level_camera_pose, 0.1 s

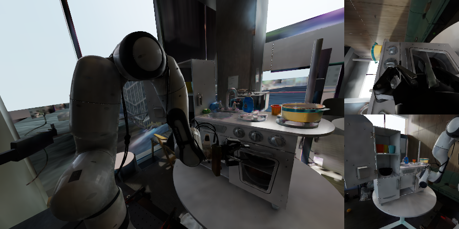R 324 351 495, 99 4 -12, -4 100 -4, 61. Camera 681, -3 24 97, 99 11 0
R581588374599504488496600496061

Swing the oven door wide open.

R584587376599504489496600496022
